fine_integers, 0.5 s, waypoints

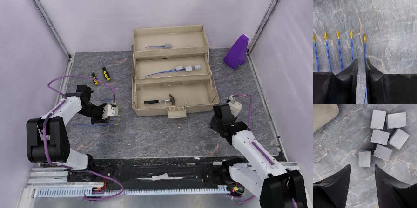R 227 -282 69, 60 -21 -77, -43 -90 -9, 41. L 250 254 58, 9 -57 -82, -100 -3 -9, 10. Camera -166 -18 943, 50 3 -86, 2 -100 -2
22702,-28197,6895,28167,-6959,10301,4081,24998,25391,5842,19062,-19044,6965,1008

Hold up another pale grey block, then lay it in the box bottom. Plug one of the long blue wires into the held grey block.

22644,-28185,6049,28199,-6922,9913,3990,24938,25376,4953,18995,-18911,6763,992
